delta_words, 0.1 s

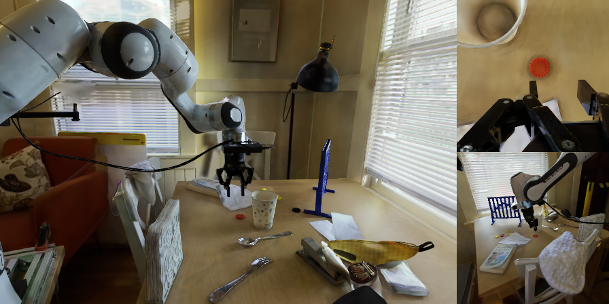R 32 355 865, 5 97 -24, -98 -1 -22, 48. Camera 440, 0 23 97, 100 -2 0

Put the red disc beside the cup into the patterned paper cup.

R right 7 down 7 near 2 tipnear 1 ccw 1 open 1
